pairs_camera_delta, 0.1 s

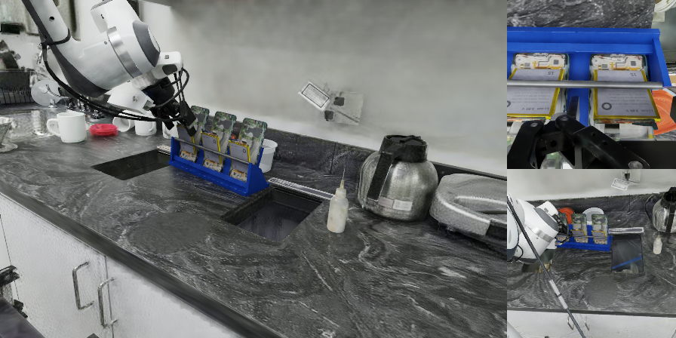R -194 -102 875, 28 68 68, -77 -26 58, 88. Camera 324, 7 -94 -34

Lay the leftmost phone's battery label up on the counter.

position x=+3 y=+6 z=+11 rotation rx=+0.1 ry=+0.0 rz=+0.6 grip=-1
